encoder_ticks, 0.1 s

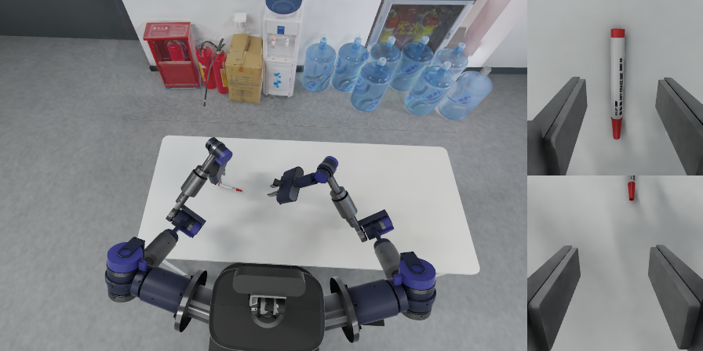R joints 142 -80 -111 -90 53 99 -21, 460 0 183, 13 60 -79, 97 -23 -1, 39. L joints 37 90 -69 -76 -22 123 -117, 553 254 105, 1 0 -100, 97 -25 1, 39. Camera -95 7 1405, 46 3 -89, 5 -100 0
3669,1141,781,1026,2651,3169,1813,39,2470,3072,1266,1188,1801,3448,716,39

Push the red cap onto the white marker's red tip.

done
